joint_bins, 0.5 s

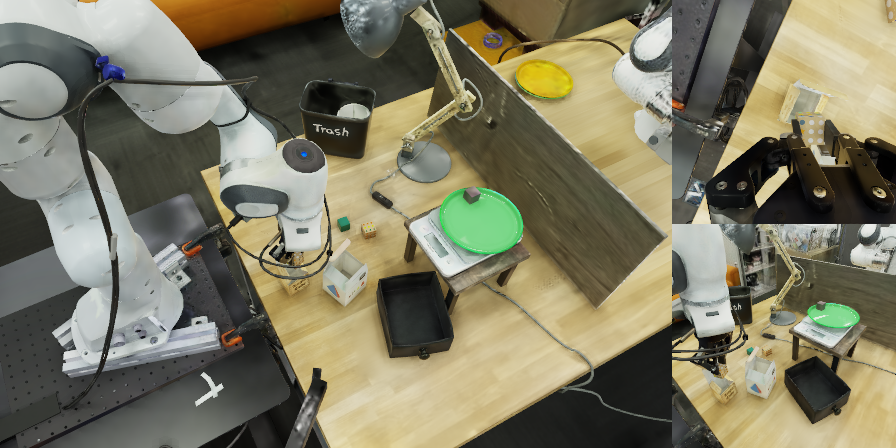R joints 0 -4 -11 -166 14 156 42, 316 -48 139, -7 13 -99, 92 40 -1, 28. Camera 110 -613 1103, 27 50 -82, 88 -48 0

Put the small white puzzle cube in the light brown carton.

130 130 127 129 129 129 127 0
